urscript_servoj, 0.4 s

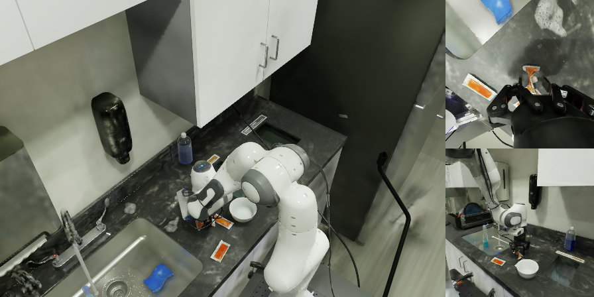R joints -11 8 -1 -145 0 153 117, 447 -102 17, 0 0 -100, 76 -66 -1, 59. Camera -178 678 1419, 41 -59 -70, -82 -57 0
servoj([-0.1997, 0.1455, -0.0232, -2.5322, 0.0065, 2.6732, 2.0473])
rq_move(87)

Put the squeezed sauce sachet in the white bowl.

servoj([-0.1997, 0.1495, -0.0232, -2.5322, 0.0070, 2.6827, 2.0473])
rq_move(88)
